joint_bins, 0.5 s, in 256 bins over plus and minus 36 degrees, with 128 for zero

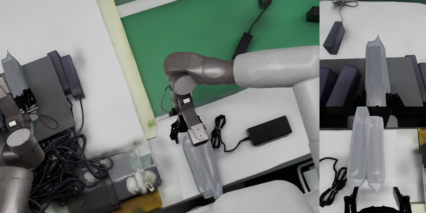R joints 94 5 -131 -73 32 -41 66, 288 -15 40, -50 2 -87, 3 100 0, 69. L joints -76 76 95 -100 -100 17 28, 558 418 140, 79 5 -62, 6 -100 0, 32. Camera 141 131 1255, 21 -7 -97, -33 -94 0

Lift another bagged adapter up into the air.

124 127 127 132 124 127 125 253 129 128 128 128 128 127 128 0
